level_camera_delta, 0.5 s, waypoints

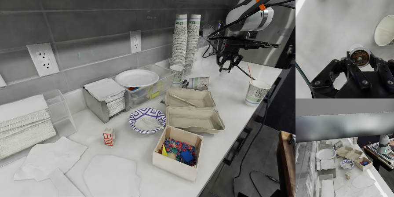R 452 319 798, -2 100 0, -99 -2 12, 45. Camera 432, 0 54 84, 100 0 0

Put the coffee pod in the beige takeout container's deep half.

R359492358499503497460
